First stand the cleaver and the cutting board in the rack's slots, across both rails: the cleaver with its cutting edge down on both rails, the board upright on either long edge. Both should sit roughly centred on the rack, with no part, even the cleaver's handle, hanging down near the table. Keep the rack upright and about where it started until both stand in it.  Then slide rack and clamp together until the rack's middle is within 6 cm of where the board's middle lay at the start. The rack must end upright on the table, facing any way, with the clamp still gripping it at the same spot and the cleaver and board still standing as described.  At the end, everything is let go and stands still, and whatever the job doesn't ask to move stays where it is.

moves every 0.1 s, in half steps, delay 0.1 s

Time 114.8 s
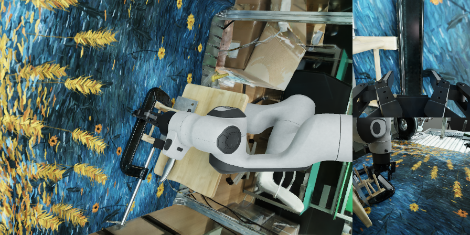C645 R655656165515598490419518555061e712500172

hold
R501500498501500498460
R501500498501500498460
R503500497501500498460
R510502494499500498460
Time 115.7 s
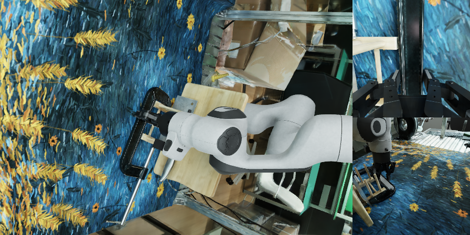C645 R655656166515598491418518555039e712500171

R507504496
R507504496
R507504496
R502502501502502501490
R498498506503502503490
R483496525505502505490
R469492541507502506490
R450492566507502506490
R430492587507504506490
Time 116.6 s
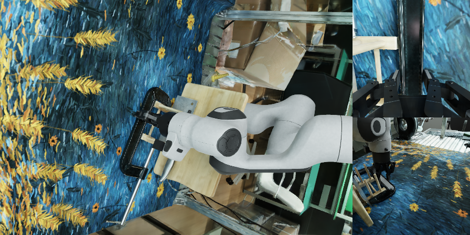C645 R654656166515599492418517554039e711500171

R427492591504504507490
R418492601502504507490
R500500500500500500490
R500500500
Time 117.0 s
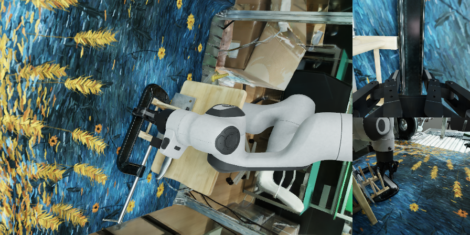C645 R651656170515599493418516555039e711501172

R508498494
R508498494
R508498494
R505492495505500505490
R505486495508500508490
R502486501508500508490
